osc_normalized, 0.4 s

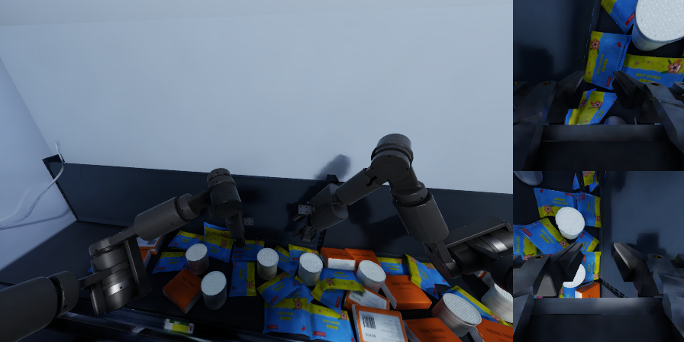R 543 -140 208, 42 32 -85, 91 -13 40, 45. L 594 49 108, 35 -11 -93, -94 -12 -33, 39. Base. Camera 107 -1 629, 90 -1 -44, 0 -100 1

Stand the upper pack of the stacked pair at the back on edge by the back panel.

[0.000, 0.000, 0.000, 0.000, 0.000, 0.000, -0.17, 0.005, -0.035, -0.090, 0.078, -0.002, 0.074, -0.03, 0.000, 0.000, 0.000]
